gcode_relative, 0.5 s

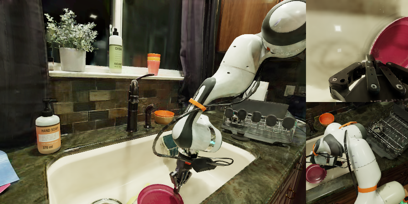R 519 187 -199, -2 25 -97, -8 97 25, 3. Camera 119 603 295, 82 -54 -19, -54 -84 7

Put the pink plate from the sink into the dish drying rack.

G91 G1 X1.0 Y0.3 Z22.6 A-0.1 B-0.1 C-0.2 S0.0
